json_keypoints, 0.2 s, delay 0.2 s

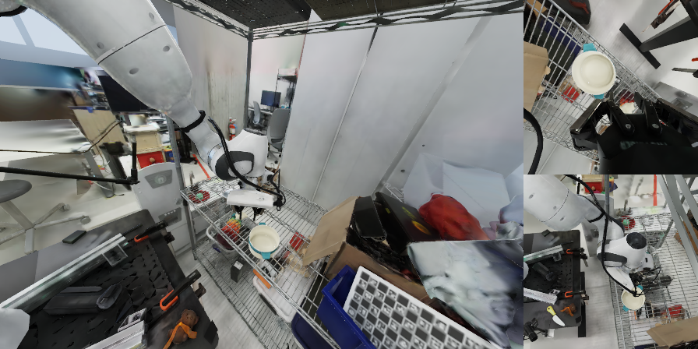R 597 -77 126, 0 -1 -100, -69 72 -1, 51. Camera 302 -380 576, 65 57 -50, 70 -70 11
{"arm": {"points": [596.9, -75.3, 246.4, 621.5, -102.1, 126.7, 572.6, -51.0, 126.1]}}

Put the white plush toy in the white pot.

{"arm": {"points": [642.7, 14.9, 224.4, 687.9, -8.9, 104.5, 597.8, 38.0, 104.3]}}
